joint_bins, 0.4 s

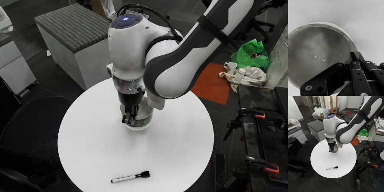R joints -9 28 16 -117 -10 145 11, 595 69 101, 1 2 -100, -1 100 2, 6. Camera 468 417 610, 17 -67 -72, -97 -23 -2

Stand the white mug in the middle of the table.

130 133 127 130 128 132 131 0
